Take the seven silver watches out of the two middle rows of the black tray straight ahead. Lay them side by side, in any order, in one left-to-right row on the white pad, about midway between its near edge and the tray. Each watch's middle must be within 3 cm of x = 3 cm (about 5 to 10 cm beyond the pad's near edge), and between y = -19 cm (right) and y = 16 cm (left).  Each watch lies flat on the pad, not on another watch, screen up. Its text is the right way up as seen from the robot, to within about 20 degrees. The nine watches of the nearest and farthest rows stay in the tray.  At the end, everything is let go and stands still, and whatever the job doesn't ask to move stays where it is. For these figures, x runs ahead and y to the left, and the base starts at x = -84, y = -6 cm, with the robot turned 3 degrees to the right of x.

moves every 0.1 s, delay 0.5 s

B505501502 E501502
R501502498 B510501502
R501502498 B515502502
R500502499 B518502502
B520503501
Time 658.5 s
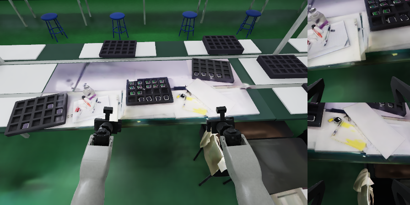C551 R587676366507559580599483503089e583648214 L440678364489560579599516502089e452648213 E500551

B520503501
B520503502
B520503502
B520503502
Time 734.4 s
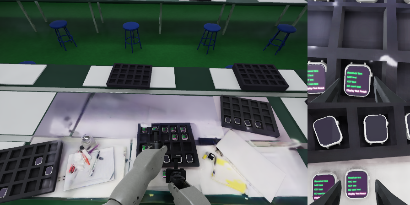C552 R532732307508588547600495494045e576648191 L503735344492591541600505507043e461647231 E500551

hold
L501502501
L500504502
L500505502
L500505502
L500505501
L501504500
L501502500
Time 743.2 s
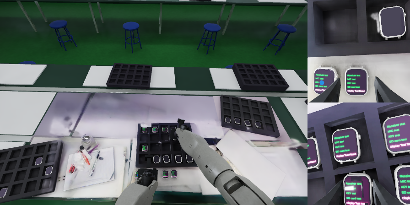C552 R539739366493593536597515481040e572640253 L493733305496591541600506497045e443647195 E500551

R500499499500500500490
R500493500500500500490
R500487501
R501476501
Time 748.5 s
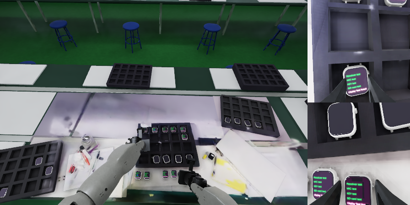C552 R544739305484588545597522493045e605643198 L487734346516593534598482501033e434642236 E500551

R504493498 Le494496505
R504493498 Le493495506
R502492499 L498499502
R502495499 L497499502
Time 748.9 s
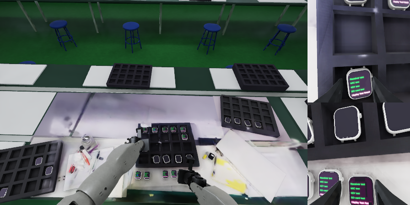C552 R542735306483587546597522494045e605643198 L486734346516592534598482502039e434642237 E500551

R502498499
R503500498 L502500498
R503500498
R502500498
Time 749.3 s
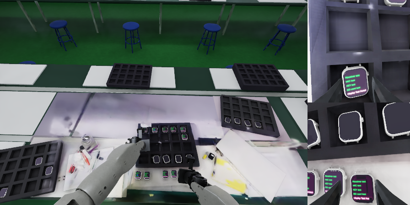C552 R543733306484587546597522494045e606643197 L487734346517593534598481501039e433641238 E500551

hold
hold
hold
L500502500
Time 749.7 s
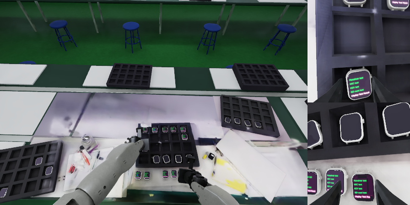C552 R543733306484587546597522493045e606643197 L486734346516593534598482501039e432641238 E500551

L501504499
L506504499
L512503498
L509500499
L508501500
L504503500
L502504500
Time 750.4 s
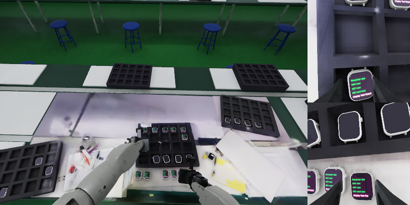C552 R543733306484588546597522493045e606643197 L485735346516593534598483502039e432641238 E500551

L503504500
L504504500
L503504500
L499502500e496497503
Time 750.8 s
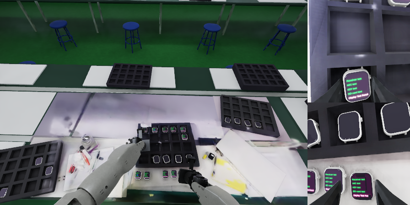C552 R543733306484588546597522493045e606643197 L487737346516593534598483502039e434641239 E500551

L496500499e493496502
L496499499
L499498500
hold
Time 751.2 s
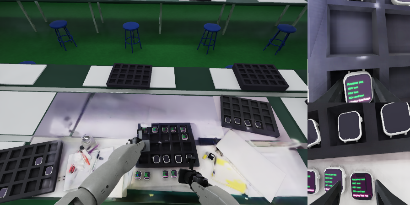C552 R543733305484588546597522493045e606643197 L487738346516593534598482502039e434641240 E500551

hold
hold
hold
R500499500500500501486 L499499500500500500487
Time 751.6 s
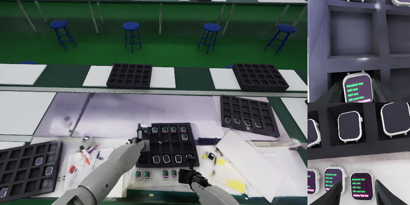C552 R543733305484588546597522493045e606643197 L487738346516592534598482502039e433641240 E500551

R500499500500500500486 L500500500500500500487
R501499500500500500493 L500499500500500500489
L500499500500500500490
R502492509 L500493500500500500490
R505485518499500499500 L500487501
